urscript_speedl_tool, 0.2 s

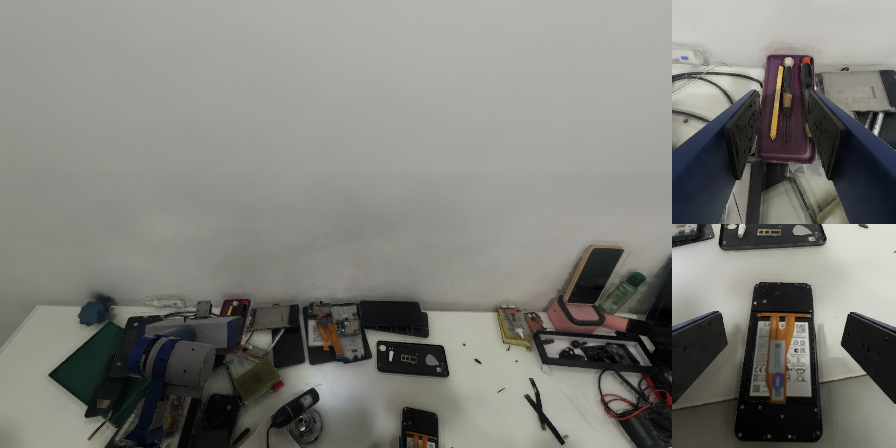R 166 696 165, 13 71 69, 98 0 -18, 86. L -267 650 405, -4 76 65, 100 0 6, 34. Base. Camera 748, 0 66 75, 100 0 0

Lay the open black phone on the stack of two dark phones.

speedl(in_tool([-0.003, -0.007, -0.007, 0.02, 0.01, 0.00]), a=5) # right
rq_move(0) # right
speedl(in_tool([0.000, 0.000, 0.000, 0.00, 0.00, 0.00]), a=5) # left
rq_move(154) # left
set_base([0.000, 0.000, 0.00])
